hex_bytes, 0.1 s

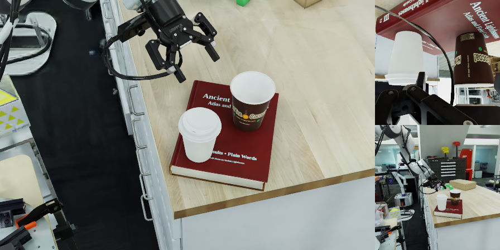R 27 729 729, 54 56 -62, 76 -1 65, 88. Camera 871, 0 78 63, 100 0 0

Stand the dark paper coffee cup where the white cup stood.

80E83E87C7F3805800000
